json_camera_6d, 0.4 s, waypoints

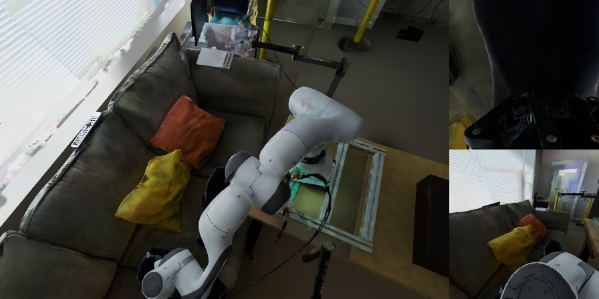R -199 574 1014, 6 48 88, -45 79 -40, 27. Camera 1448, -1 -55 -83
{"arm": {"position": [-0.199, 0.574, 1.014], "rotation": [0.890, 0.374, -0.262, -0.453, 0.794, -0.404], "gripper": 0.027}}

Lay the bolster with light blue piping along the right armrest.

{"arm": {"position": [-0.193, 0.540, 0.974], "rotation": [0.840, 0.449, -0.305, -0.540, 0.747, -0.388], "gripper": 0.000}}
